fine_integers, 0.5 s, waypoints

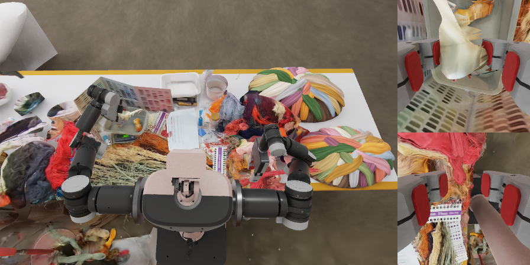R 232 -333 208, -15 0 -99, -99 0 15, 60. L 594 444 193, 27 -4 -96, -95 15 -27, 55. Camera -170 -33 1473, 46 0 -89, 2 -100 1
23179,-33307,20780,21443,-21396,-1628,5996,59446,44421,19312,-19203,22374,-3049,5488

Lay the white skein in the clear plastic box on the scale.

23349,-32980,20901,21536,-21426,-1613,5985,59607,44415,18540,-19212,22398,-3047,5432
